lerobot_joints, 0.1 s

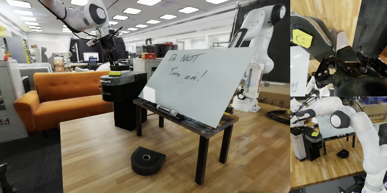R joints 12 37 8 -71 -17 118 45, 758 210 340, 24 -10 -97, 36 93 0, 84. Camera 195 -475 405, 75 60 -28, 63 -78 0
{"j1.pos": 12.4, "j2.pos": 37.5, "j3.pos": 8.5, "j4.pos": -70.8, "j5.pos": -17.4, "j6.pos": 118.2, "j7.pos": 45.5, "grip.pos": 96}

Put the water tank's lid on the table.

{"j1.pos": 12.2, "j2.pos": 36.9, "j3.pos": 8.5, "j4.pos": -71.7, "j5.pos": -17.4, "j6.pos": 118.9, "j7.pos": 45.6, "grip.pos": 70}
